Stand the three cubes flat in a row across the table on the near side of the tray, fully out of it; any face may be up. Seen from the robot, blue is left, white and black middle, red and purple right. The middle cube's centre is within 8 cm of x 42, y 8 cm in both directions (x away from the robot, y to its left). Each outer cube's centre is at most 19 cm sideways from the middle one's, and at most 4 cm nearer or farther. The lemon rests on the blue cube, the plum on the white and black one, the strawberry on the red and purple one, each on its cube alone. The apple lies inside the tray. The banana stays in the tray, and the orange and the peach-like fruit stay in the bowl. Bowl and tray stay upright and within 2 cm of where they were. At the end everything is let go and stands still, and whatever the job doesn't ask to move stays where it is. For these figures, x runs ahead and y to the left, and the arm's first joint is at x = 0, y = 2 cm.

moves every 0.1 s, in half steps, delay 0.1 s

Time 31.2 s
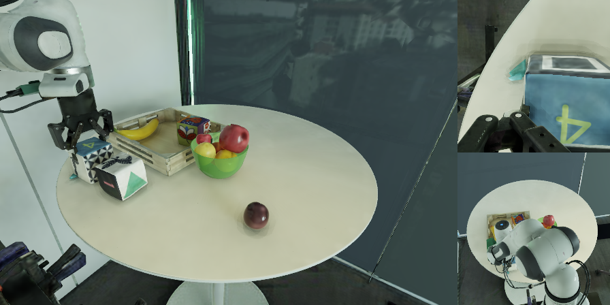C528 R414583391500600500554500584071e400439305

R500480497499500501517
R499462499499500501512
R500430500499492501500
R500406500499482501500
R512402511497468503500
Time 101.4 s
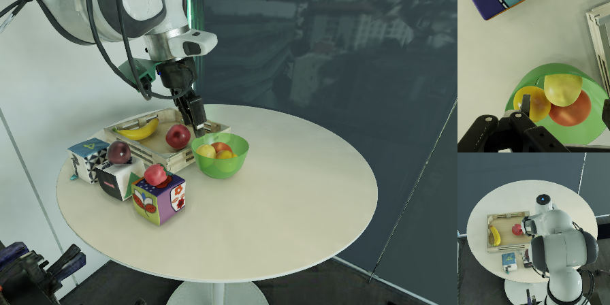C528 R483561387520597514450498587071e409438297

R511512515498496496500
R509508514
R508506512
R506506511
R506506511
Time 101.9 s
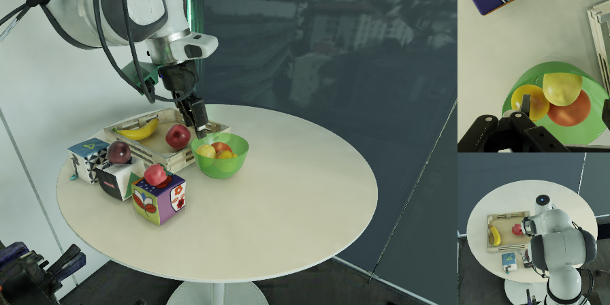C528 R483562388521597514449499586071e410439298

R506506508
R505506507
R503504503
hold
hold
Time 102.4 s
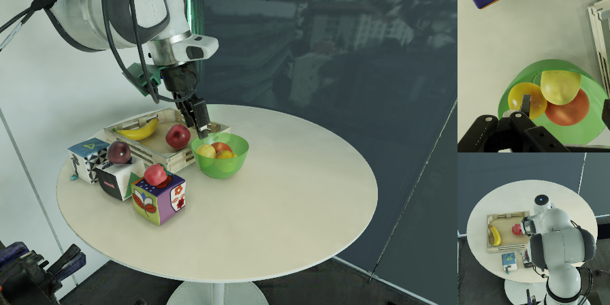C528 R484563389522597513448500585071e411439300

R501498499
R500498497
hold
hold
hold
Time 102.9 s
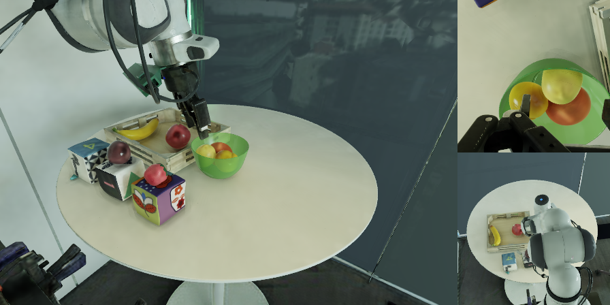C528 R484563389522597513448500586071e411439300

hold
hold
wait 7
R508512512500506500500
R516524527500512500500
R520540531499520499500
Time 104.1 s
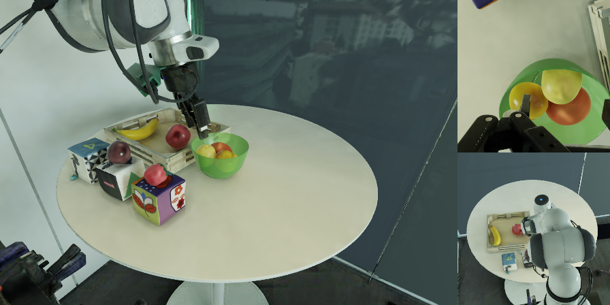C528 R484563389522597513451500587071e412440301

R523554534499522499500
R522562533497518500500
R523562528497510500500
R524556524
R524550521
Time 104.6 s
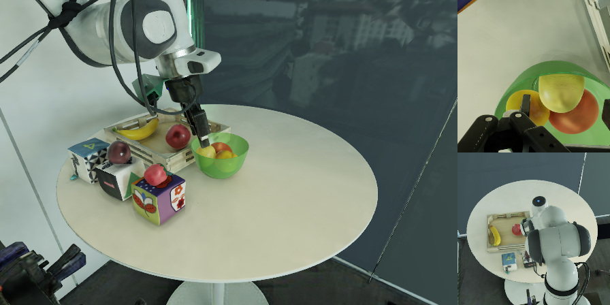C528 R486571392523597510459500591071e414443307

R522546517
R524544516
R521534513
R521532513
R519530512
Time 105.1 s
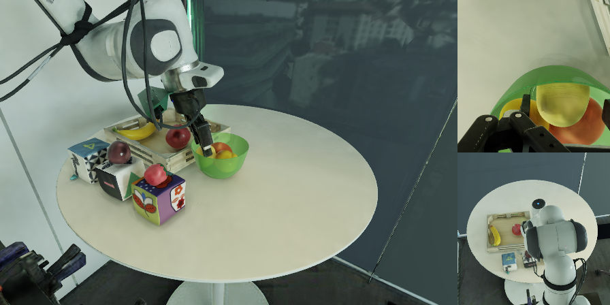C528 R487577394523597510459500591071e417446312

R519530512
R518524510
R514518505
R508514500
R505510494
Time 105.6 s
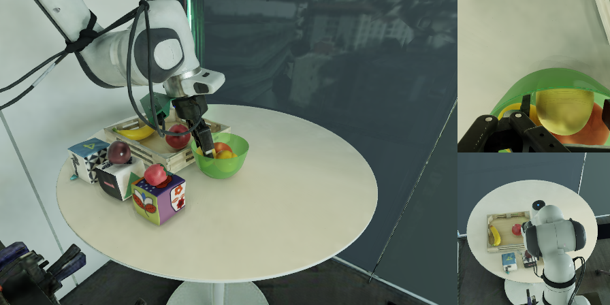C528 R488580394523597510459500591071e418447314

R504508493
R503508494
R503508494
R504508496
R504506496
R504506496
R503506497
R500506500
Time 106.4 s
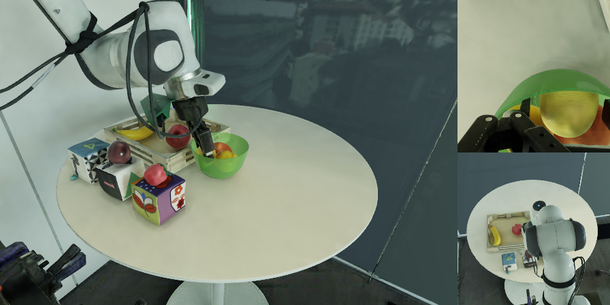C528 R489581393523597510460501592071e418447314

R500504503
R500504503
hold
hold
hold
